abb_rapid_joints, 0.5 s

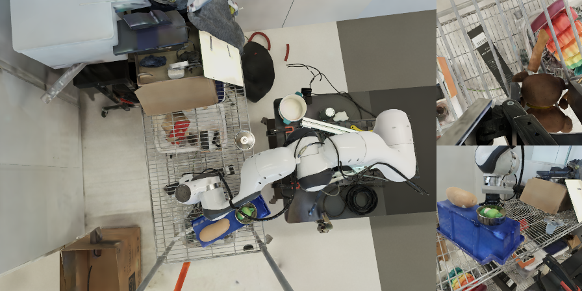R joints 3 69 14 -59 -8 116 29, 695 162 17, -22 6 -97, 25 97 0, 49. Camera 633 78 1524, 0 -9 -100, -100 4 0
MoveAbsJ [3.2,69.2,13.7,-58.8,-8.4,115.7,28.5], vmax, fine, tool0;
g_MoveTo 49.5;

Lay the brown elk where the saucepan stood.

MoveAbsJ [0.5,62.8,12.9,-65.7,-8.2,116.6,27.1], vmax, fine, tool0;
g_MoveTo 0.1;
